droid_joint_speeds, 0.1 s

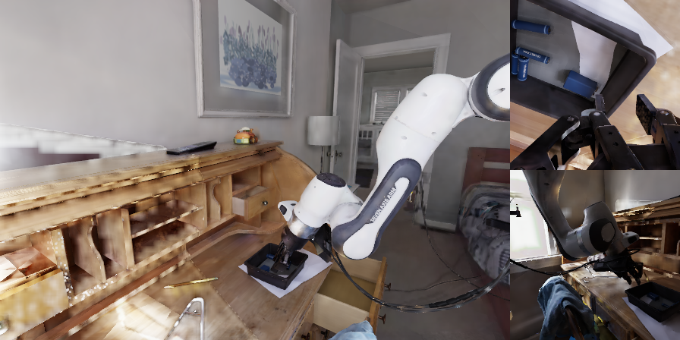R joints 11 29 -1 -121 -32 180 5, 661 173 84, 48 8 -87, -57 78 -24, 36. Camera 165 670 537, 75 -63 -21, -64 -77 -1

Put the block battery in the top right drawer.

[-0.84, 0.32, 0.93, 0.54, 0.10, -0.81, -1.62, 0.59]
